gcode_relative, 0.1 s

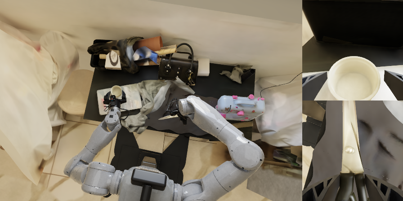R 397 -125 172, -2 5 -100, 93 37 0, 32. L 472 323 97, 83 25 -49, 29 -96 0, 89. Camera 191 17 1248, 23 5 -97, 20 -98 0

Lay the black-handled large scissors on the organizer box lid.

T1 G91 G1 X10.2 Y24.4 Z-2.5 A0.0 B0.0 C0.0 S15.2
T2 G91 G1 X-15.0 Y-8.5 Z13.2 A-0.3 B0.0 C-4.8 S81.4
